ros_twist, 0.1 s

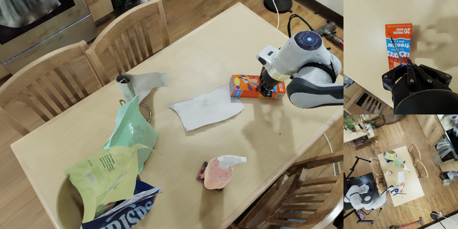R 692 -226 69, 16 -6 -99, -71 69 -15, 0. Camera 499 395 918, 35 -29 -89, -64 -77 0

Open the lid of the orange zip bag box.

twist: {linear: {x: 0.029, y: -0.021, z: 0.001}, angular: {x: 0.00, y: 0.00, z: 0.00}}
gripper: {position: 0.000}
